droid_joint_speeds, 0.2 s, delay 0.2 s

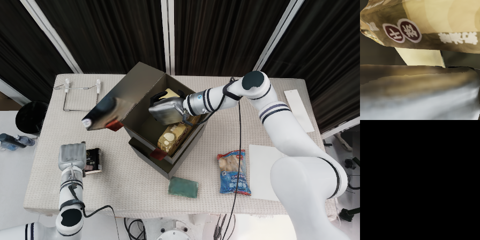R joints 95 -84 -8 -27 -148 68 12, 528 30 240, 67 -5 -74, -44 78 -45, 85, tips -24 81 130, -33 151 138, -31 81 79, -47 80 71, -69 77 75. L joints -26 -87 -29 -113 15 83 88, 359 347 56, -3 -3 -100, 98 21 -4, 95, tips 12 73 137, 23 155 144, 27 77 83, 41 81 70, 58 76 64. Camera 210 1 861, 37 -2 -93, 1 -100 2

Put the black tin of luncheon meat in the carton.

[-0.01, -0.01, 0.01, 0.04, 0.00, 0.01, 0.01, 0.11, 0.000, 0.000, 0.000, 0.000, 0.000, 0.000, 0.000, 0.000, 0.000, 0.000, 0.000, 0.000, 0.000, 0.000, 0.000, -0.01, -0.10, 0.04, 0.11, 0.05, 0.00, -0.02, 0.00, 0.000, 0.000, 0.000, 0.000, 0.000, 0.000, 0.000, 0.000, 0.000, 0.000, 0.000, 0.000, 0.000, 0.000, 0.000]
